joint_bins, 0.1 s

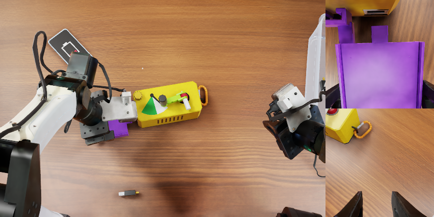R joints -12 54 39 -46 -29 -43, 237 -217 152, 51 39 -77, 60 -80 0, 28. L joints -11 95 51 -41 15 68, 267 156 35, 2 -27 -96, -98 -18 3, 71. Camera 19 35 906, 31 -2 -95, -1 -100 1

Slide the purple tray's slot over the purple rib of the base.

128 128 128 128 128 128 75 128 128 128 128 128 128 81
